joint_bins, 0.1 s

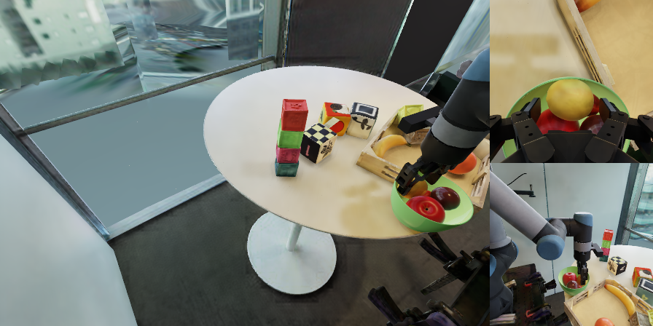R joints -204 -91 134 -135 -96 -9, 394 -59 78, -2 -10 -99, -26 -96 10, 71. Camera 334 467 507, 57 -39 -72, -57 -82 0

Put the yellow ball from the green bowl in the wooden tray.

128 128 128 128 128 128 93
